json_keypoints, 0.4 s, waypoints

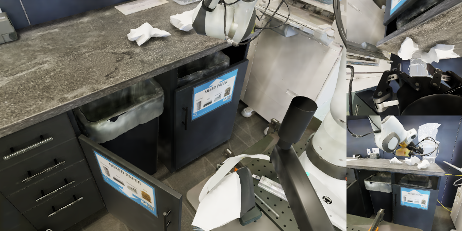R 639 -207 124, 69 -48 -55, 57 82 0, 88. Camera -100 553 581, 58 -40 -71, -57 -82 0
{"arm": {"points": [556.8, -150.1, 189.5, 608.4, -251.8, 123.7, 670.2, -162.7, 123.7]}}

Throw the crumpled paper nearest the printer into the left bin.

{"arm": {"points": [603.3, -164.7, 152.0, 639.7, -271.1, 83.5, 712.5, -190.7, 83.2]}}
